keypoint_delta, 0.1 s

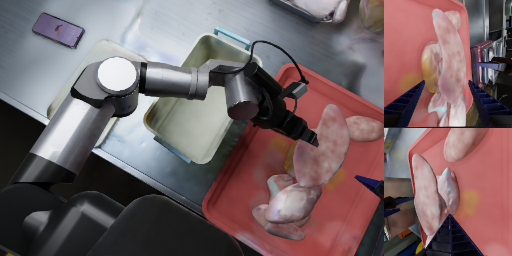R 454 797 22, -38 76 53, 60 64 -48, 0. L 304 786 129, 74 63 -24, 48 -75 -46, 90. Camera 914, 0 98 20, 100 0 0

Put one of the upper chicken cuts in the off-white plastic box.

R492524507499501499499501499 L522518494498503503502497497
